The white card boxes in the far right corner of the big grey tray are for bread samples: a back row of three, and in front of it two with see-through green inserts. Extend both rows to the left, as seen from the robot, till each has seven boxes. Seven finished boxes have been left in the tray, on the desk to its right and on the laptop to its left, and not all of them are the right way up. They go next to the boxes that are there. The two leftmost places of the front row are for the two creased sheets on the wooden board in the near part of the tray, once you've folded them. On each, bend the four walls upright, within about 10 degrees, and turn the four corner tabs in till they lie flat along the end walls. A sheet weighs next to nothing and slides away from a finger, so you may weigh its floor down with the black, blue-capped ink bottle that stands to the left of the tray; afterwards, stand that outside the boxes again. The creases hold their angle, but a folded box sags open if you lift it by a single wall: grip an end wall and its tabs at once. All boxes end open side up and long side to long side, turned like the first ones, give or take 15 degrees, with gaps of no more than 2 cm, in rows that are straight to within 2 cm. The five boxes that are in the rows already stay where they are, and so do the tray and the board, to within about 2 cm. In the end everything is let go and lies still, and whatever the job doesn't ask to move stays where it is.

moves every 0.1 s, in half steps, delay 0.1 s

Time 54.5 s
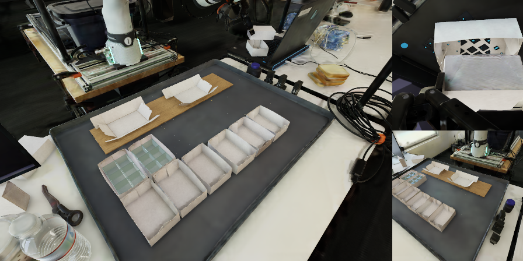C546 R572586513555583497502501600084e457461509

R431450430500496527490
R409456410500494533490
R384468393499494543490
R363478377499494552490
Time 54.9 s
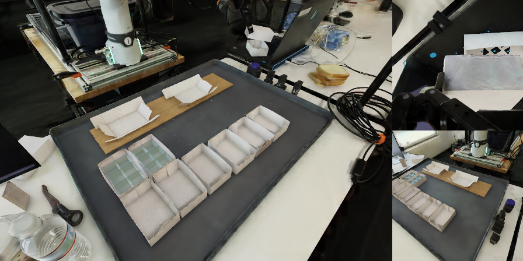C546 R564582501541591496502503600084e451453495

R355474368499494558490
R355472365499494558490
R362474363499494558490
R372478361499496558490
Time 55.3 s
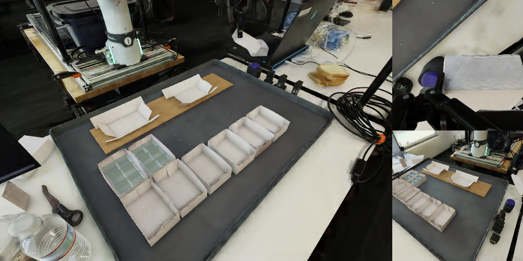C546 R545580481511599495498505600084e442448485

R400480351497496557490
R423482340497496557490
R449484326497498557490
R470490312495498560490
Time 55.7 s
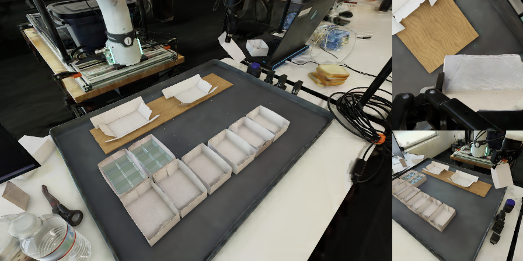C546 R528577460481598495494503600084e441448480

R484498303493498561490
R492502297491496564490
R494504294489496566490
R494504291489494566490
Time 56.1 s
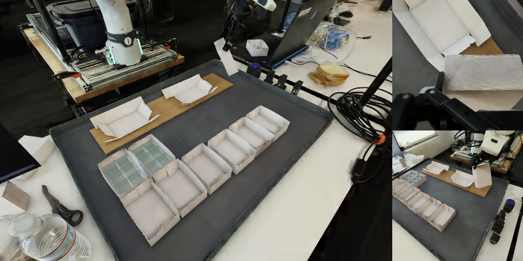C546 R522575434453588496492500600084e455456476

R495502296489496566490
R495500299489496563490
R501504329489496554490
R503510355490498544490
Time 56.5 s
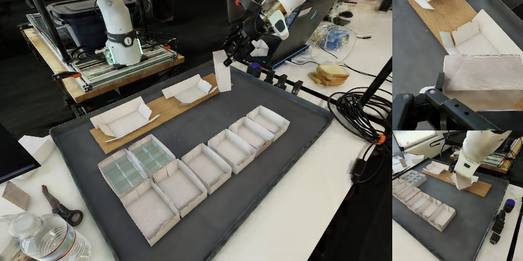C546 R518575408429570495490497599084e474474468

R509532400489498530490
R510548431488498519490
R509558457489498512490
R505560467489498509490
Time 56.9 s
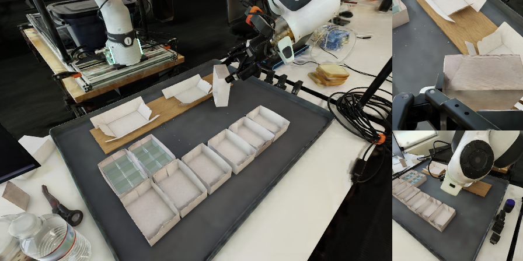C546 R519581396420560494489496599084e484491461

R503550473489498506490
R501544474489500503490
R503528473489502501490
R504516471489502498490
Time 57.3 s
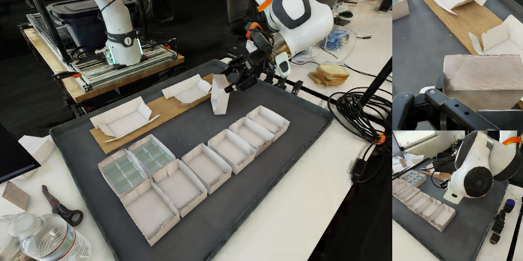C546 R519590396418557493488495599084e486498460

R504506471489502498490
R504504471490502496490
R503504473490502496490
R501504474489502498490
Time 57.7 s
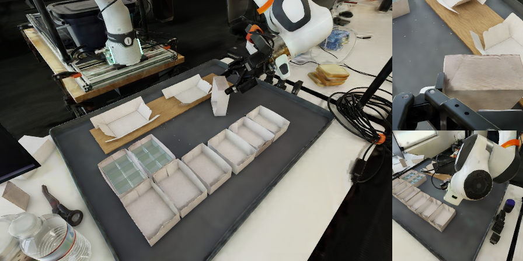C546 R519591395418557493488495599084e487500460

R500504476490502499490
R500502482492500500490
R501502490
R501502496
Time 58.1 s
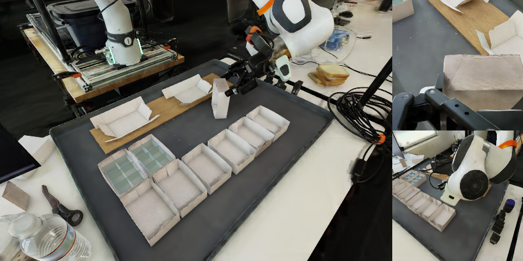C546 R519591393418557492489499599084e486500458

hold
hold
hold
hold
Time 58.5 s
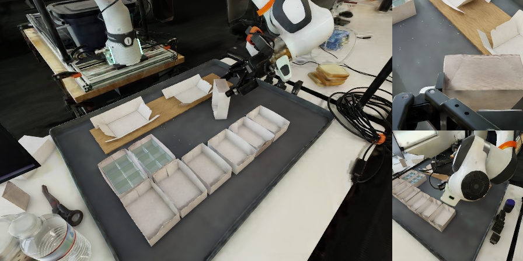C546 R519591392418557491489500599084e486500458

R500500500500500500514
hold
hold
hold
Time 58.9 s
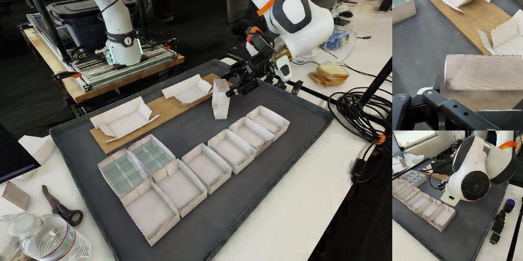C546 R519591392418557491489500599088e487500458

hold
R500496500
R500496500
R499496501
R499496501
R497496500
R497482500
R499468501
R497442503
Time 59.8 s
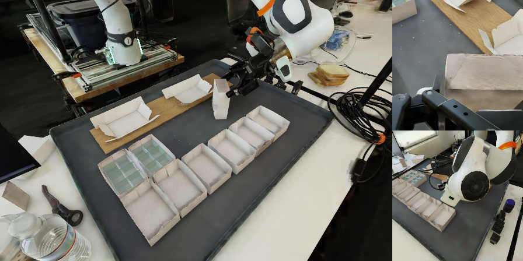C546 R519591392419557490489501599088e486500458

R496416507
R491418510504500493500
R487430515506500484500
R473458521510498458491
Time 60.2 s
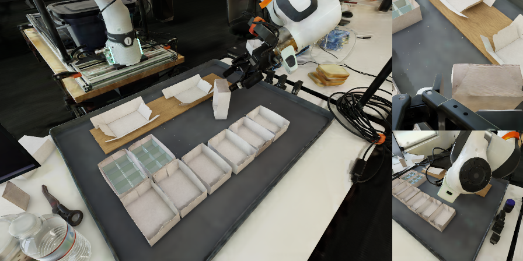C546 R521583390420559490489503599088e484495459

R462484528515498435491
R448498542518498411485
R432500558523500397492
R402508579528502391485
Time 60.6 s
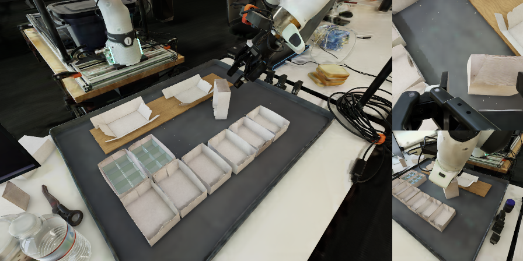C546 R527579385445582486487508599074e474477460

R366540605535500392491
R351572621535496389485e268358540
R351586630535494395491e304396539
R352584623525496418494e345426538
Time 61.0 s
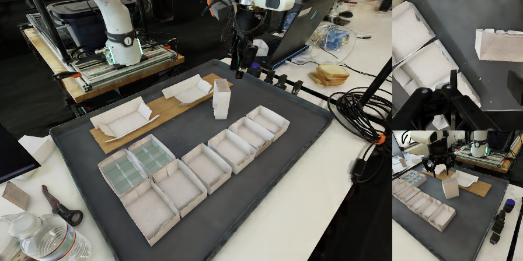C546 R527573384497600494489506599056e450456462

R367570612519498431491e383448538
R408534579508498440491
R446502554505496440494
R472484534498496442500
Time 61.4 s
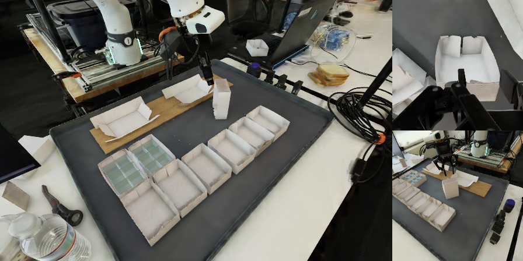C546 R510585396534594506491497600044e436449464

R474488525501496436494
R480490522500496446493
R476496524502496432494
R480514520503496433500
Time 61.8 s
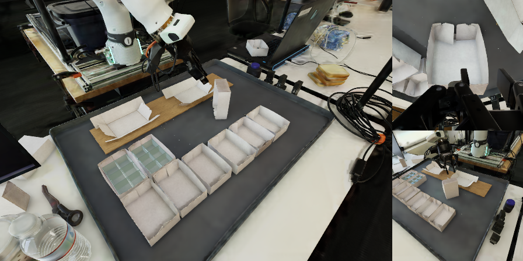C546 R506585399559580507491498600038e432448463

R480536517502498435500
R483538507499498456500
R492532503497498476500
R504514504497498489500
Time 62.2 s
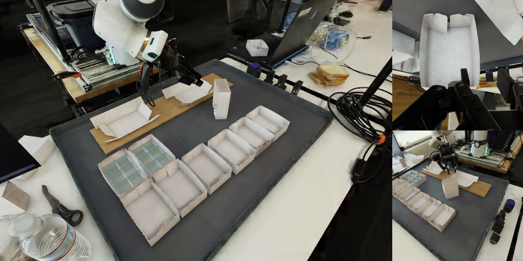C546 R502589401579561509490498599038e433451457

R516496503497498492500
R516488501495498493500
R514490502495498493500
R510494504497500495500
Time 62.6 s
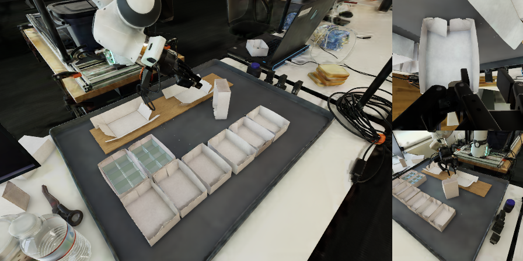C546 R503591401580559509489499599038e435452455

R504496504
R502500504
R497502506
R497502506
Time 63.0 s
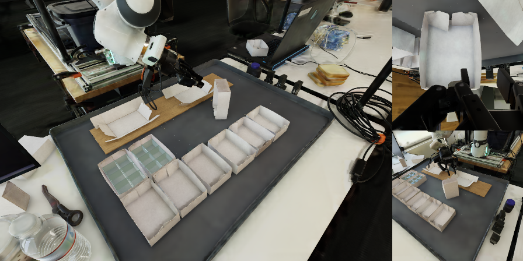C546 R504590400582557509489500599038e435452455

R497502506
R497502503
hold
hold
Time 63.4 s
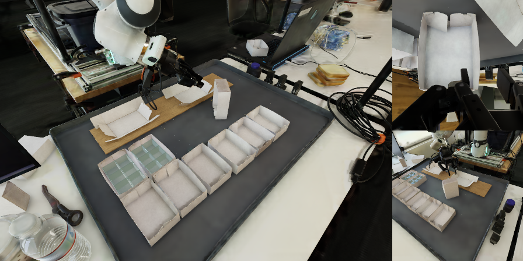C546 R504590401581557509489500599038e435452455

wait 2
R510506501
R520514502
R540530506
R556546507501502501500
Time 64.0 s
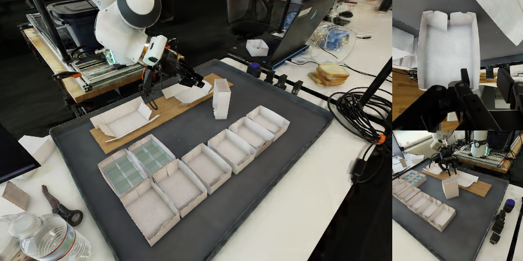C546 R505590401582557508490500599038e436452455

R564556504
R565562499500502503500
R555556496
R545550492
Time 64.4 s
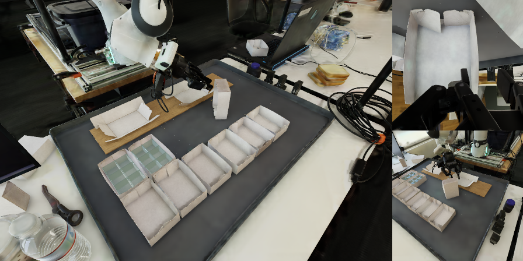C546 R513596404583555508491500600038e441455452

R529536489
R518526486
R511516485499502504462
R506510487499502504462
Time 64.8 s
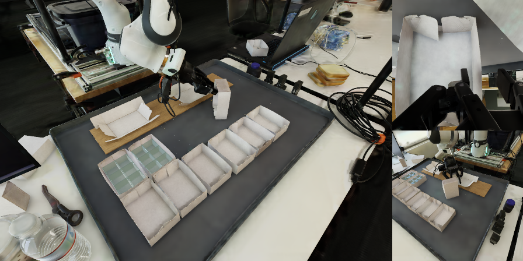C546 R518600404583556508491499600036e446459450

R507508490499502504466
R505508491499500504476
R504510493499500504487
R503510494
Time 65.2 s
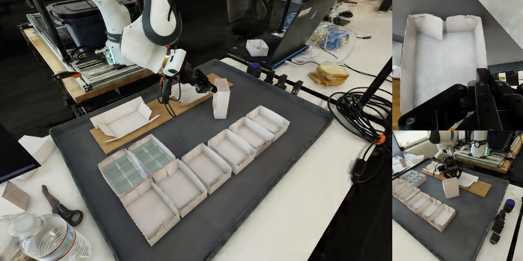C546 R518600404583556507492500600003e446459450

R501510496
R500510497
R500510500
R500510500
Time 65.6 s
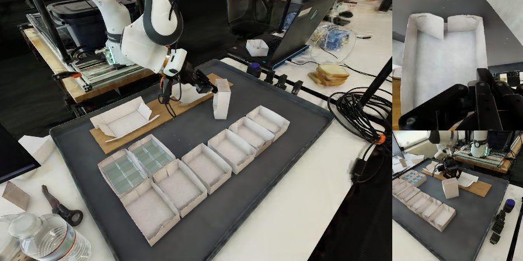C546 R518600403583556507492500600002e446459450

R500510500
R500510500
R500496500
R500482500
R500452500
R499424501
R497420506
R493424507
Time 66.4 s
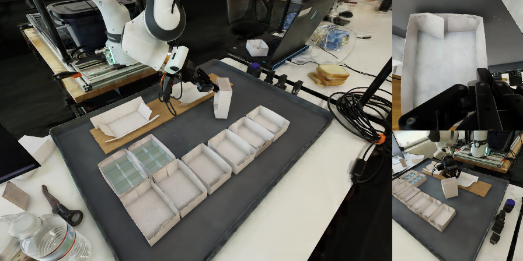C546 R519597402582557506492501600002e445457452

R488446513
R484466518
R483480519
R483486519
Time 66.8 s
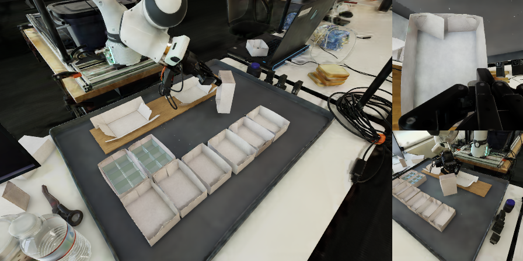C546 R520591401582557505492501600002e441454455

R487486515
R490486508
R496488502
R499494499
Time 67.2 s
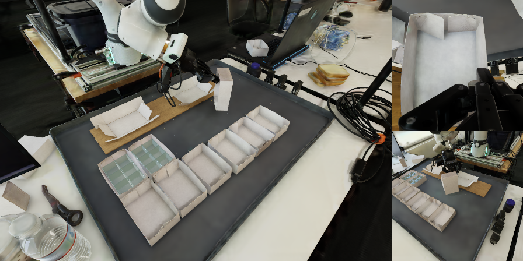C546 R518589403582557507492500600002e440453456

hold
R501504499
R501504499
R501504499
R501504499
R501504499
R501504499
R501504499
R501504499
R501504499
R501504499
R501504499
R501504499
R503504497
R503502497
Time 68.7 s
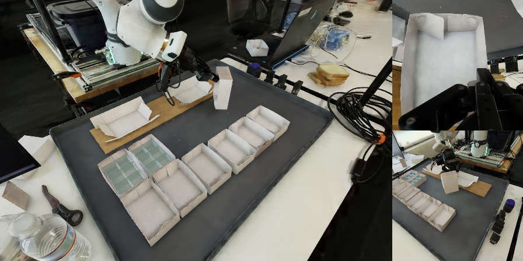C546 R518588403582557507492500600002e439452457

R503502497
R503500497
R503500497
hold
hold
